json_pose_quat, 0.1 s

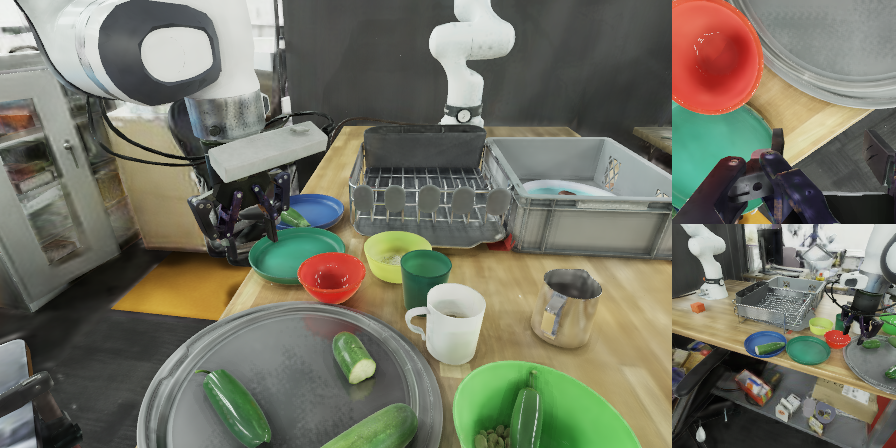R 493 109 126, 4 2 -100, -100 -1 -4, 61. Camera 291 -353 408, 54 70 -46, 77 -63 -5
{"arm": {"position": [0.493, 0.109, 0.126], "rotation": [0.019, -0.709, 0.705, -0.007], "gripper": 0.061}}

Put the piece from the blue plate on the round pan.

{"arm": {"position": [0.549, 0.171, 0.122], "rotation": [0.002, -0.703, 0.711, 0.001]}}
